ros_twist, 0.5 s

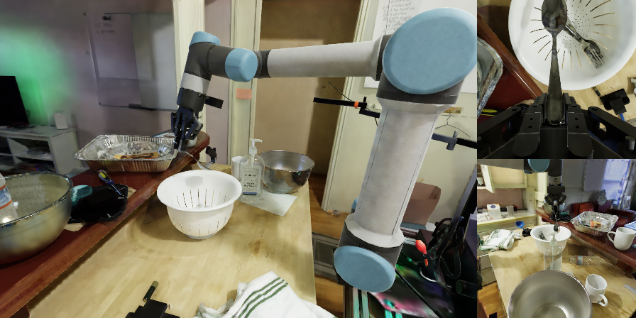R 557 12 304, 20 22 -95, -85 53 -6, 20. Camera 247 613 529, 20 -91 -37, -97 -23 4

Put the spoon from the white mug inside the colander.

twist: {linear: {x: 0.009, y: 0.022, z: -0.158}, angular: {x: -0.08, y: 0.15, z: -0.28}}
gripper: {position: 0.000}
